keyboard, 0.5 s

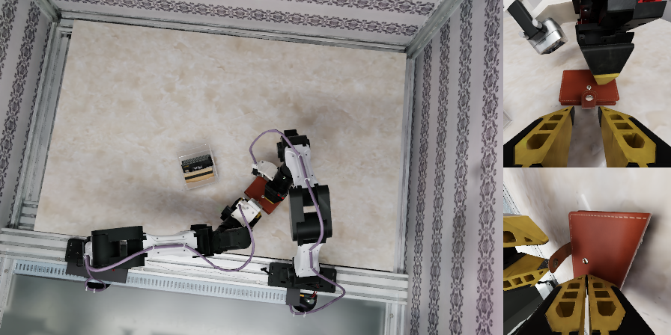R 57 1421 162, -35 81 -47, 50 58 64, 0. L -5 1405 133, 53 59 61, 75 2 -66, 31. Camera 1451, 0 98 18, 100 0 0

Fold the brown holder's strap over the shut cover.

R> d2 r11 w8 i2 q1 l1 L> a5 f13 s7 x12
